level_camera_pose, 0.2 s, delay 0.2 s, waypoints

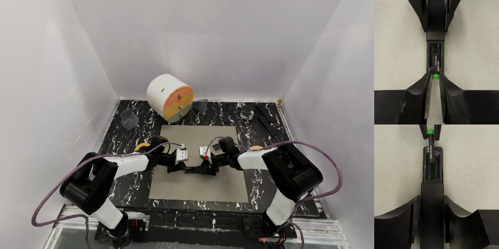R 54 793 341, -86 50 0, 0 0 100, 34. L -37 765 338, 85 53 3, 2 1 -100, 9. Camera 817, -2 78 62, 100 3 0
R513698335414550500500500600034 L491691335585553503502501400009

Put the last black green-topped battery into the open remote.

R513698336414550500500500600018 L491691334585552502501501400000
